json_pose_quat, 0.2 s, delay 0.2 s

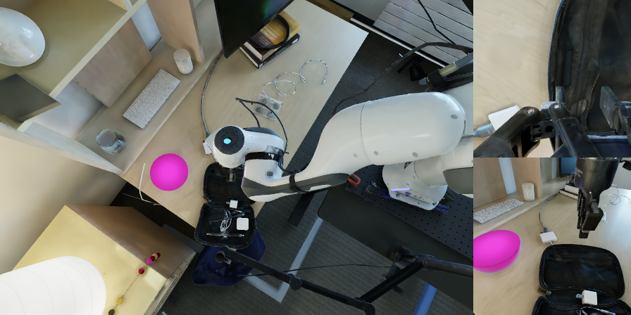R 564 306 118, -1 -1 -100, -46 89 0, 37. Camera 476 444 967, 11 -20 -97, -86 -52 1
{"arm": {"position": [0.564, 0.306, 0.118], "rotation": [0.005, 0.238, -0.971, 0.002], "gripper": 0.037}}

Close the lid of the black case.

{"arm": {"position": [0.572, 0.296, 0.095], "rotation": [0.003, 0.239, -0.971, 0.002]}}
